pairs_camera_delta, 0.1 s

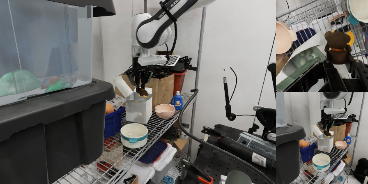R 12 -12 838, 0 93 37, -82 21 -53, 28. Camera 453, 0 -95 -30

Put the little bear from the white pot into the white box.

position x=+6 y=-35 z=+58 rotation rx=+2.0 ry=-17.9 rz=-7.1 grip=-27
